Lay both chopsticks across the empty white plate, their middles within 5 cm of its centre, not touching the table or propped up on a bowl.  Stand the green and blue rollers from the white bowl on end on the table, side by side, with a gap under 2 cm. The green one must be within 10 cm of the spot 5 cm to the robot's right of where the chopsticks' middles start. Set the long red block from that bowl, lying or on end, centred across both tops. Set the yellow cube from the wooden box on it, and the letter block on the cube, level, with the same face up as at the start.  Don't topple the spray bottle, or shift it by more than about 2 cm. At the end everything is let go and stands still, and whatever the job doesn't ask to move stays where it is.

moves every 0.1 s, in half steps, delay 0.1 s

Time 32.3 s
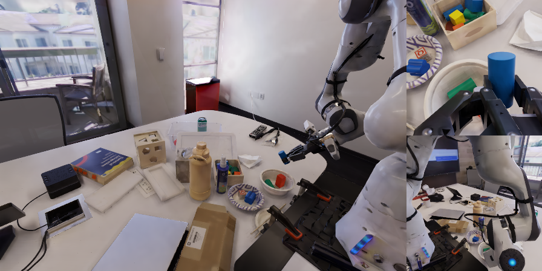C528 R595632441425564518538519591030e612482391

R553592579526464533490
R544602570526464535490
R531608558526464535490
R523608551526466535490
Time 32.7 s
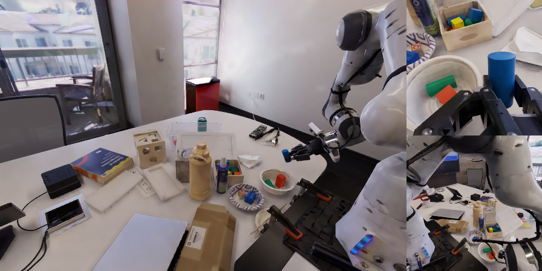C528 R602637449413549510519514597030e621498401

R516596543522472529490
R512588537519480523490
R510576531517486517490
R508566528515490513490
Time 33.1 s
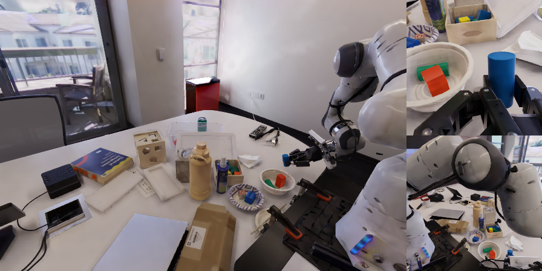C528 R604647453407536501504508600030e629517406

R507558524513492511490
R507554522513492511490
R507552520513494509490
R507552518513494509490
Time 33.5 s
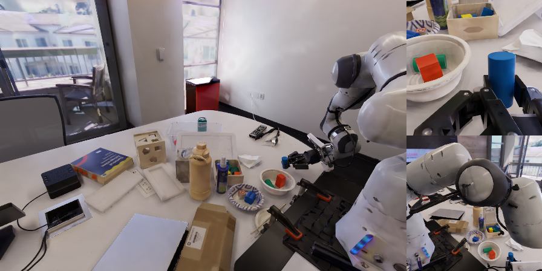C528 R604650454406533497499506600030e631525407

R505550516513496509490
R505544514511498509490
R503538514510500507490
R503534512508502506490
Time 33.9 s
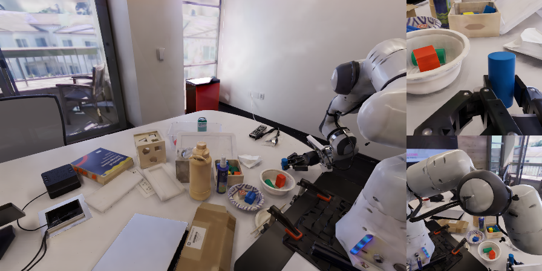C528 R605653455405531495496505600030e632530407

R503530512508502506490
R503526512508502506490
R503526512508502506490
R503526510508502504490
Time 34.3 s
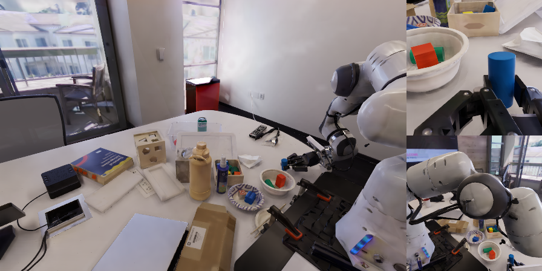C528 R605654456405530495496503600030e633532407

R502520506506502504490
R502512506
R500504506
R498496506
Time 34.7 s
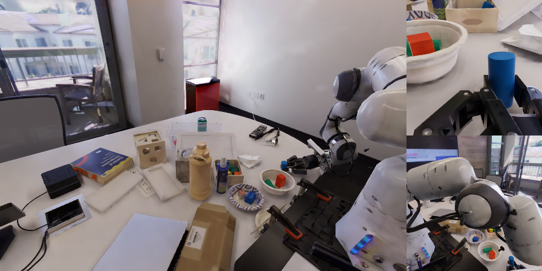C528 R605658456404528497497500600030e635536406

R498494502
R498494500
R498496498
R498496496
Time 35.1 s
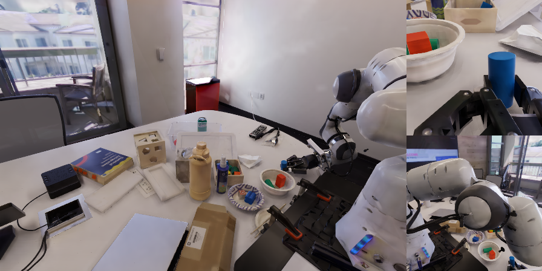C528 R605657457404528497497500600030e635536406

R498496496
R498496496
R498496496
R498496496
R500496498496510500490
R502496498496518502490
R504496502494532504490
R510496505494542504490
R516498507494548504490
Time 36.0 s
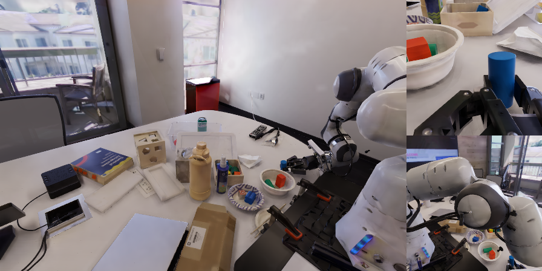C528 R604657456403525504504502600030e636535406

R516498507496552504490
R514496507498548502490
R510496505498542502490
R508502506500528500490
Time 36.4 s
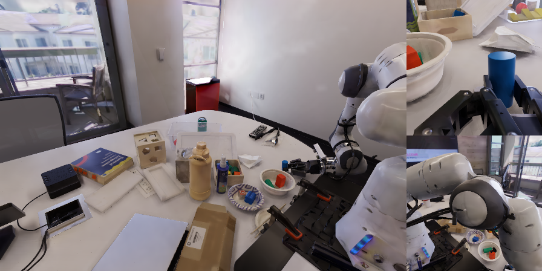C528 R606657457405522524526506596030e639532405

R506506506500518498490
R504512508502510496490
R505514510502508494490
R507514510502508494490
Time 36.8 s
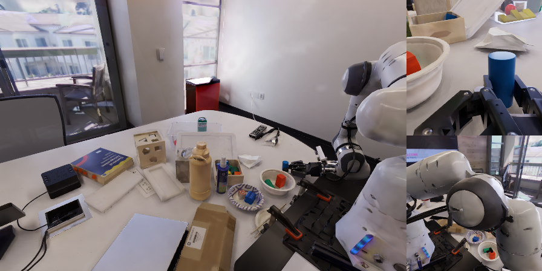C528 R606657456407521530532508594030e640531404

R507514510502506494490
R508512508504506496490
R506512508504506496490
R506512508504506496490
R506512508502506496490
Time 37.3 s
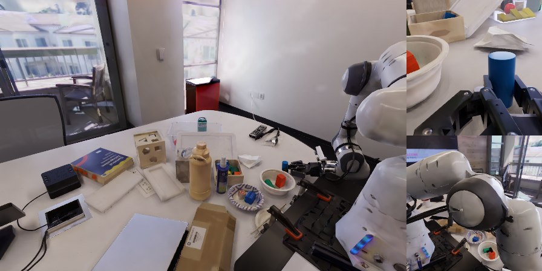C528 R606657457407521531533507594030e640531404

R506510506502506496490
R506506504
R504502502
hold
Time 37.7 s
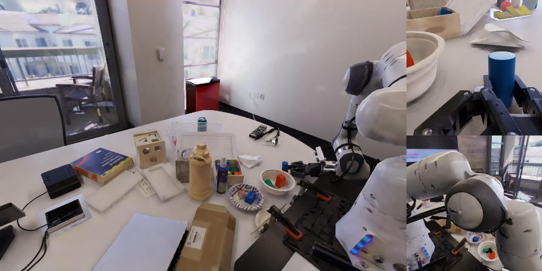C528 R607659457408522533535506593030e641531404

hold
hold
hold
R500502500500500500531
R500502500500500500531
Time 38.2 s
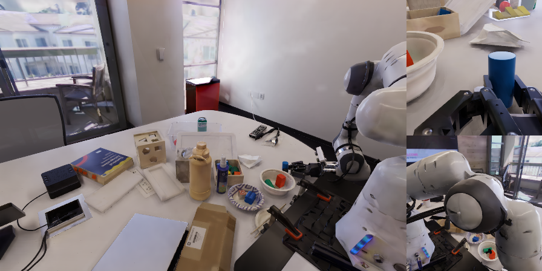C528 R607659458408522534536505593030e642531404

R500502500500500500531
R498498500500498500523
R498498500500498500514
R498498500500498502505
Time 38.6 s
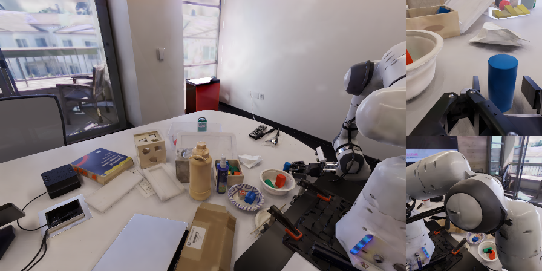C528 R607659458409523534536505593060e641531404

hold
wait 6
R512480495
R526464491
R535444482500492496500
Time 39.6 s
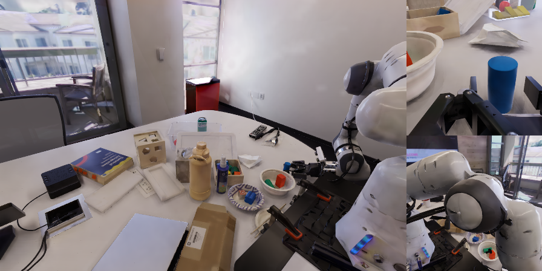C528 R607658458408522533535505593060e642529404

R541426476500486492500
R536406468501476486500
R530392462501468480500
R518394457503460476494
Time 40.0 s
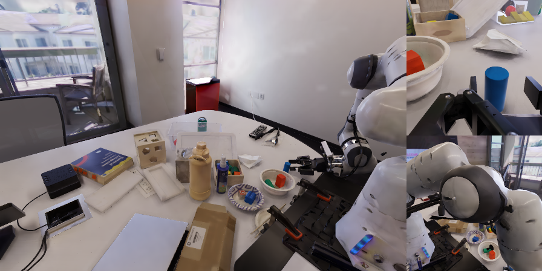C528 R613650456407525526528501596060e641523403

R507400456502458472494
R493418452502456472488
R483436447502456472493
R477454443502456472490
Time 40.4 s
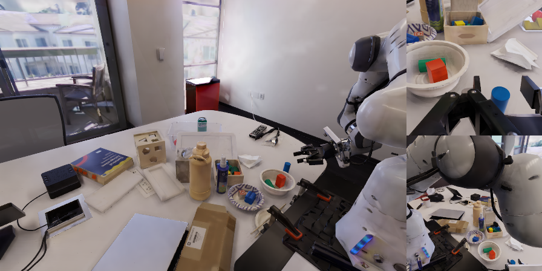C528 R615635451407537504503496600047e635508402

R475466443504456470500
R471480442506456468500
R467490442508456467500
R457510440510458469500
